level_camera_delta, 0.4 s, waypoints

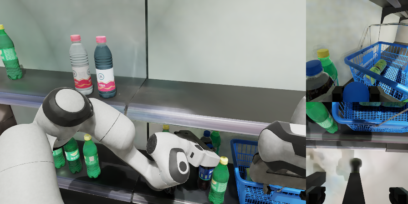R 361 467 376, 0 100 -1, 98 0 -21, 78. L 231 539 654, 84 38 40, 43 -1 -90, 30. Camera 774, 0 45 89, 100 0 0

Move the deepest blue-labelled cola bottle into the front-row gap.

L485485504501497499470
